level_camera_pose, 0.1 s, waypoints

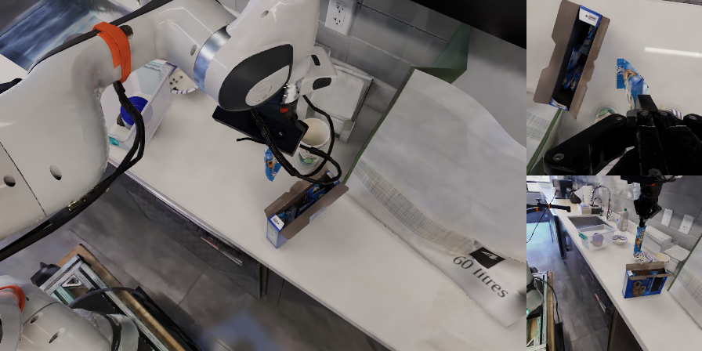R 20 621 395, -3 100 1, -88 -3 48, 1. Camera 949, 1 89 45, 100 -1 0
R505655349497600501412497548001

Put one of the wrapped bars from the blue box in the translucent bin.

R494653355491600497404492526000
